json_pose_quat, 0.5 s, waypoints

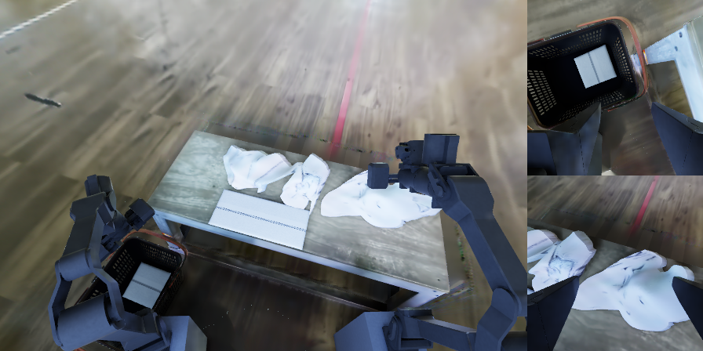R 357 -303 263, 75 3 -66, 3 -100 -1, 86. L 269 428 77, 22 10 -97, 76 -65 10, 47. Camera -101 67 822, 62 -4 -78, -3 -100 3
{"right": {"position": [0.357, -0.303, 0.263], "rotation": [0.011, -0.912, -0.013, -0.410], "gripper": 0.086}, "left": {"position": [0.269, 0.428, 0.077], "rotation": [0.001, -0.899, -0.420, -0.123], "gripper": 0.047}}

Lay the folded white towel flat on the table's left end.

{"right": {"rotation": [0.010, -0.912, -0.012, -0.411]}, "left": {"position": [0.231, 0.483, -0.008], "rotation": [0.000, -0.813, -0.582, 0.023], "gripper": 0.031}}
